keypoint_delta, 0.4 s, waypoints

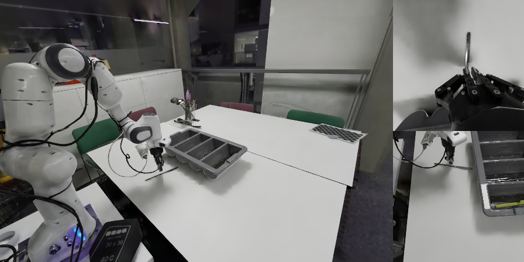R -260 608 807, 0 100 -1, -53 1 85, 14. Camera 650, -3 42 91, 100 7 0

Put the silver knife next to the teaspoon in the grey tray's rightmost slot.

R498501499501500497497500505
